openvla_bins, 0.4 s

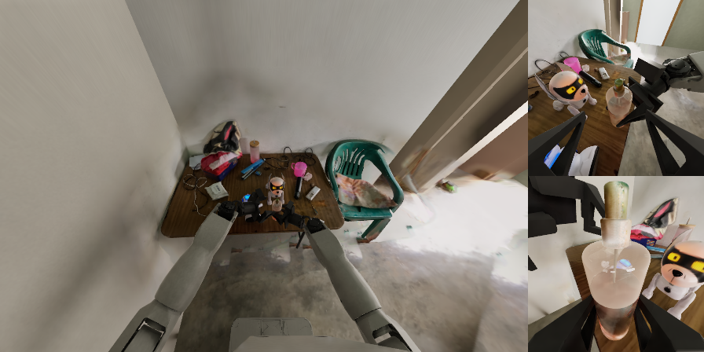R 56 181 819, -84 -26 48, 53 -60 60, 45. L 22 142 753, 84 0 55, 41 66 -63, 89. Base. Camera 865, 1 -69 -73

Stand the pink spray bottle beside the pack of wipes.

128 129 128 128 128 128 97 141 128 137 128 128 128 253 128 128 128
